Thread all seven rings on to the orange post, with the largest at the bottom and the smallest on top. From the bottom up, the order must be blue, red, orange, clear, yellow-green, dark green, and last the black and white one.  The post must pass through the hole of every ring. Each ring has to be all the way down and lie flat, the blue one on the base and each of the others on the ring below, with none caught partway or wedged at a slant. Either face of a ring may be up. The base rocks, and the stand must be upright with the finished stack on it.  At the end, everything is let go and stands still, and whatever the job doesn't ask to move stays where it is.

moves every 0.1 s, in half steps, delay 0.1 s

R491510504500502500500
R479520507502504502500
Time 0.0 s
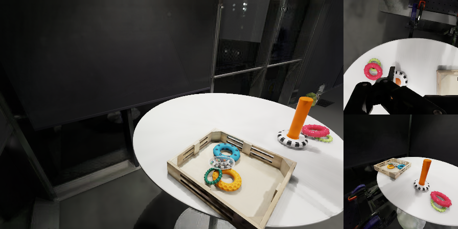C528 R626512343521597490425509435087e664444243

R448548517505510503495
R420574525507516505495
R389602534508520507490
R371620540508524507495
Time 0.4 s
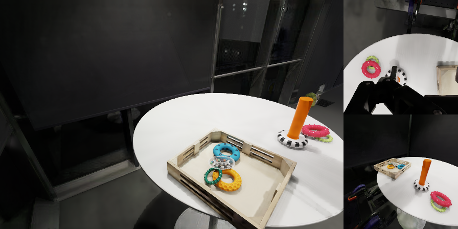C528 R620518345519598491422510438082e662444246

R362630544508528509491
R361632546508528509495
R361632546508530509491
R361630546508530510495
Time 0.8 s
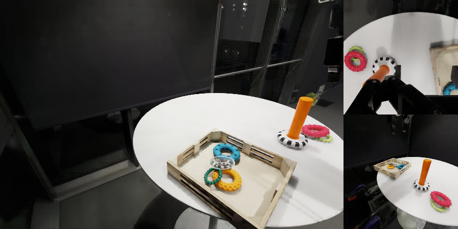C528 R601537351516599494415510448072e654443257

R359628547506530511491
R357626549506530511495
R354622552506530511491
R350624555506530511500
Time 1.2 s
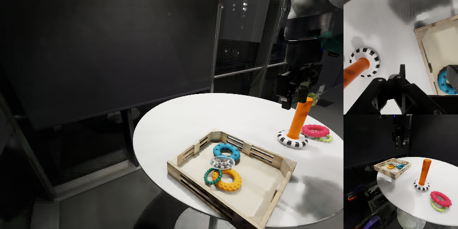C528 R582557356511599496409508460061e644445271

R349624557504530511491
R349626557504530511495
R353624558504530511492
R357620557504528509500
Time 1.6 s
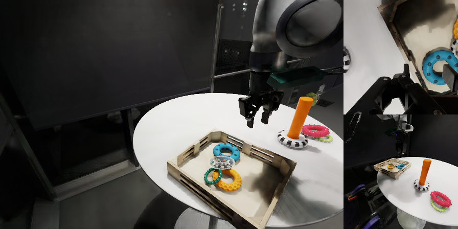C528 R562576362506600498404505473052e631452286

R374604553504524509493
R390588548504522507500
R417562542503518505500
R438540536503514505500
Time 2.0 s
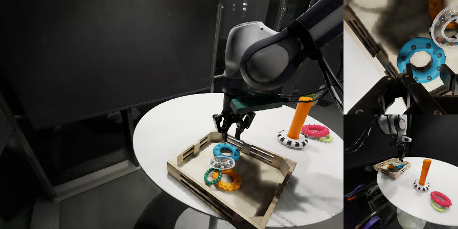C528 R546592366502600498401502483045e620463297

R459518529505508503500
R474506524505506503500
R481498518505504503500
R485496515505504503500
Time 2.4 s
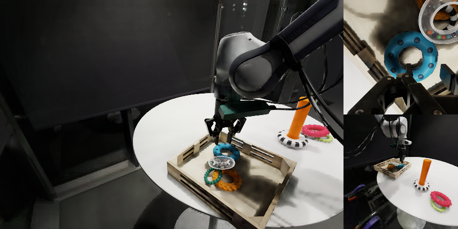C528 R542596368501600498401501486045e616468300

R486496513
R488498513
R490500510
R493502506
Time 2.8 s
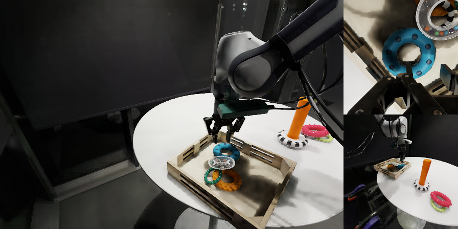C528 R541596370500600500401500488045e615468300

R497502503
hold
hold
hold
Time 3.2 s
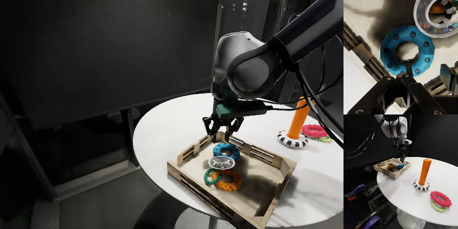C528 R540596370500600500401500488045e615469301

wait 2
R493510495
R486520491
R483536489
R484548491
R489554496
R494554501
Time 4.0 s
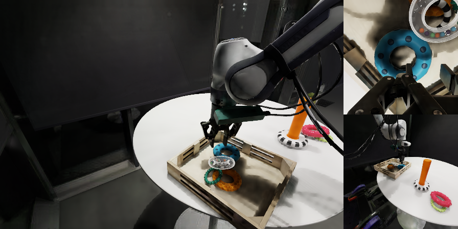C528 R538601369500600500401500488045e613471301

R500546502
R502536500
R502520500
R500508500
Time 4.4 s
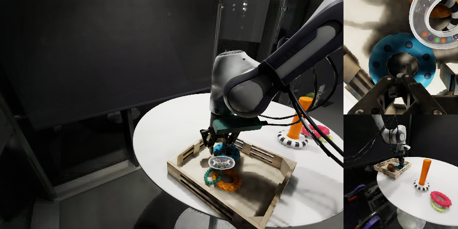C528 R538608368500600500401500488045e611474303

hold
hold
hold
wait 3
R502500502500500498461
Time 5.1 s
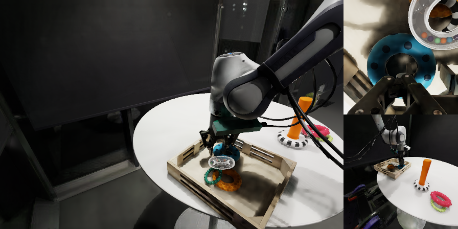C528 R538608368499600500401499488045e611475303

R502500500500500498461
R502500500500500498464
R502500500500500498474
R502500500500500498476
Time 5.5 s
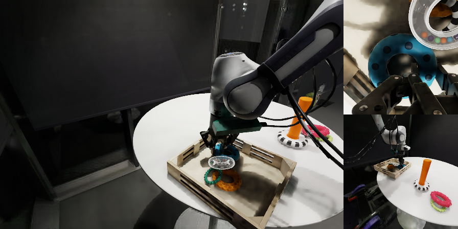C528 R538608368500600500401500489030e611475303

R502500500500500498476
R502500500500500498476
hold
hold
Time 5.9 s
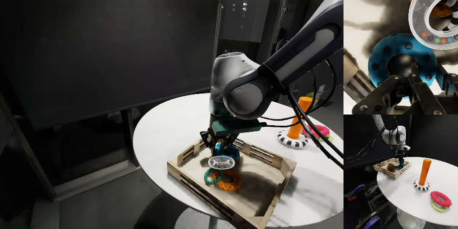C528 R538608368500600500401500488030e610475303

hold
hold
R500494508
R497486517
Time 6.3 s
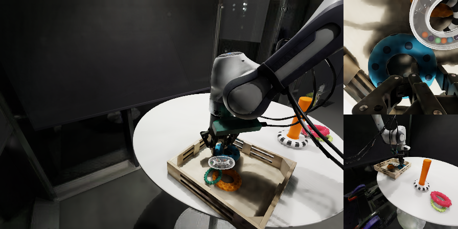C528 R538608368500600500401500489030e610475303

R496464519
R495446515
R499428506
R506414499
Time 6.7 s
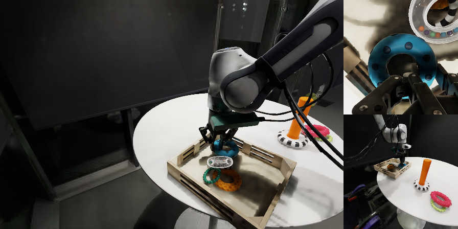C528 R537604371501600500401501489030e611474303

R528424480498494502490
R547440463498490502490
R584460433497482503490
R616474410497476503490
